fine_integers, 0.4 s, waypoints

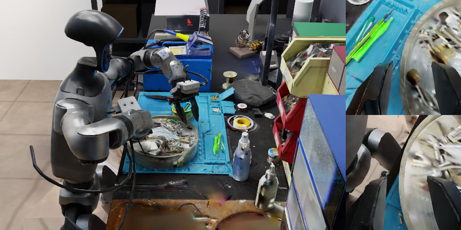R 109 -26 80, -31 64 -71, 89 46 3, 33. L 281 71 78, 33 -65 -68, -88 -47 2, 34. Camera 269 -923 729, -4 84 -54, 100 4 0
10934,-2594,8027,-12450,-20856,-5529,3302,28139,7117,7790,21841,-13053,9423,3370

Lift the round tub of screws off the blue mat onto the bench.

10383,-2100,5334,-13142,-20404,-5717,3281,28740,6925,5083,21483,-13730,9232,3317
